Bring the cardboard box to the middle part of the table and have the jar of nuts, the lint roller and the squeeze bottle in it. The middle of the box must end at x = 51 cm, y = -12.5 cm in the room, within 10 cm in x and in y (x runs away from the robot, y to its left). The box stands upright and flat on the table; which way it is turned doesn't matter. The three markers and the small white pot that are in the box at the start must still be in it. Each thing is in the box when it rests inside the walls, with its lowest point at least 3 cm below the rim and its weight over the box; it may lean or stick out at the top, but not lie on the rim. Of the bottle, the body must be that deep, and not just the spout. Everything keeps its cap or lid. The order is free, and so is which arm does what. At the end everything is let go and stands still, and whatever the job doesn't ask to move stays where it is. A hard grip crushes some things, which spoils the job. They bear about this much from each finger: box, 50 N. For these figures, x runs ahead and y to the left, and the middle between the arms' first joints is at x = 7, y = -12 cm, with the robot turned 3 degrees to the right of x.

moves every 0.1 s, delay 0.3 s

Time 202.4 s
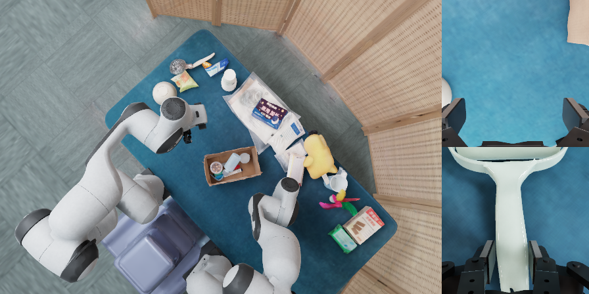C586 R563844192499588453400502506030e524695159 L465783289500600500520500402085e393690198

R488477492500499504490
R488486493500499504490
R488492494500499504490
R489494494499500504490
R490494495499500504490
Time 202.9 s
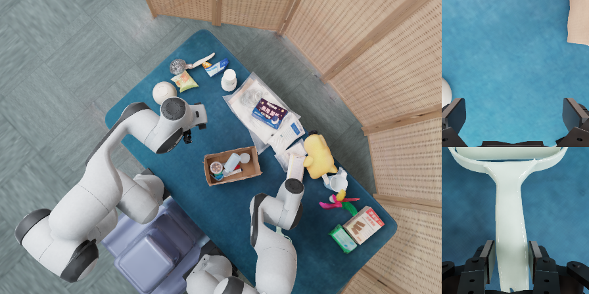C586 R565833191500588453400504506030e518691153 L465783289500600500520500402085e393690198

R490494496500500504490
R492494497500499503490
R495494498
R497496498
R499498499
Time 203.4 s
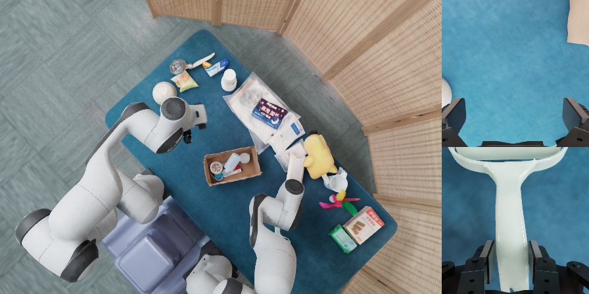C586 R563832190498588453400501506030e517690152 L465783289500600500520500402085e393690198

hold
hold
hold
hold
hold
